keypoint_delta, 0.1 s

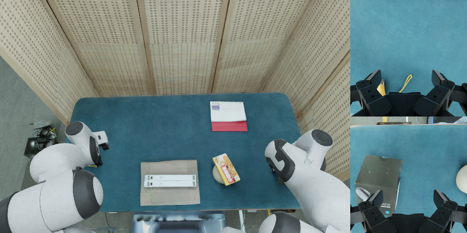R 475 987 293, 0 100 0, -100 0 -1, 85. L -421 1070 381, -3 100 1, 40 2 -92, 85. Camera 1170, -2 87 50, 100 2 0

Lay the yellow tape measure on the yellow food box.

R500500500504500500495500500 L462497513509497503508502493
